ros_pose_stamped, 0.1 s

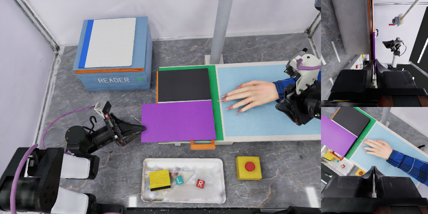R 286 -239 257, 61 47 -63, 62 -79 0, 0. L 253 145 149, 53 -85 0, 0 0 100, 4. Camera -4 4 835, 43 11 -89, 6 -99 -10
right_pose: {position: {x: 0.2861, y: -0.2394, z: 0.2566}, orientation: {x: -0.854, y: -0.295, z: -0.405, w: 0.138}}
right_gripper: {position: 0.0000}
left_pose: {position: {x: 0.2531, y: 0.1452, z: 0.1490}, orientation: {x: 0.681, y: 0.193, z: 0.197, w: 0.679}}
left_gripper: {position: 0.0045}

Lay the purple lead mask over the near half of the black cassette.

left_gripper: {position: 0.0000}
